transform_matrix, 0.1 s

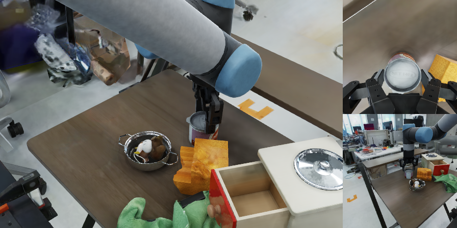R 727 106 62, 0 0 -100, -45 -89 0, 63. Camera 234 -366 634, 50 59 -64, 77 -64 0
matrix: 0.891 -0.455 -0.001 0.727 -0.455 -0.891 -0.003 0.106 0.000 0.003 -1.000 0.062; gripper: 0.063

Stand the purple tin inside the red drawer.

matrix: 0.891 -0.454 -0.002 0.726 -0.454 -0.891 -0.003 0.106 0.000 0.003 -1.000 0.067; gripper: 0.064
